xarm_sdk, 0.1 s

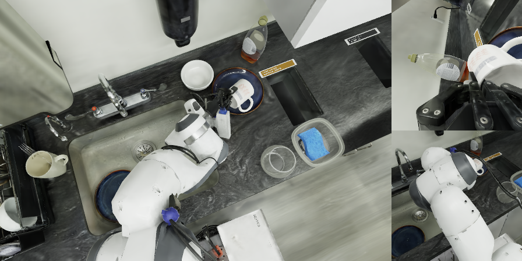R 677 -397 89, 43 -89 -16, -36 -1 -93, 7. Camera 359 -116 884, 26 -10 -96, -36 -93 0
arm.set_servo_cartesian([676.9, -396.7, 88.6, -99.5, -19.2, -150.9])
arm.set_gripper_position(64)

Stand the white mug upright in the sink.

arm.set_servo_cartesian([677.3, -394.2, 92.8, -101.5, -19.8, -150.1])
arm.set_gripper_position(1)
